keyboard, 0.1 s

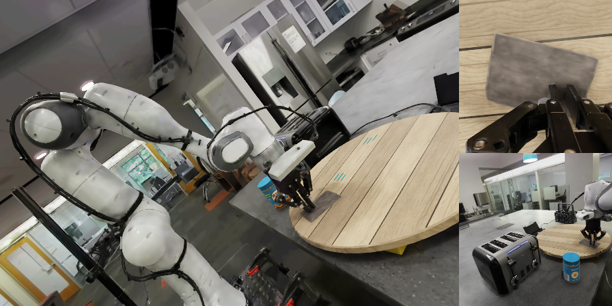R 4 362 643, 1 100 -5, -92 -1 -38, 15. Camera 432, -12 15 98, 78 62 0

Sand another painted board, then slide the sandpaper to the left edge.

> a4 s2 x1
